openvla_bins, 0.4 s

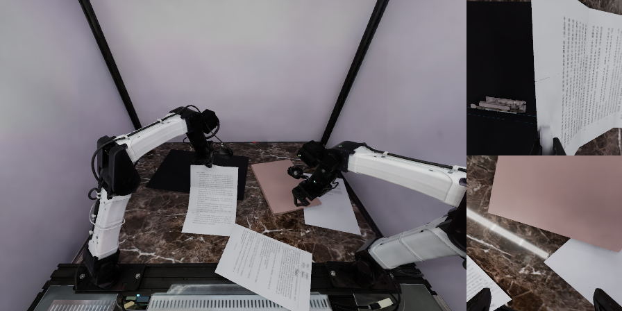R 271 160 645, -8 67 74, 86 -34 39, 85. L -100 38 728, 19 66 73, -8 75 -66, 8. Camera 675, -1 -76 -65

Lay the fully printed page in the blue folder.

128 128 128 128 128 128 225 161 118 143 159 132 129 0
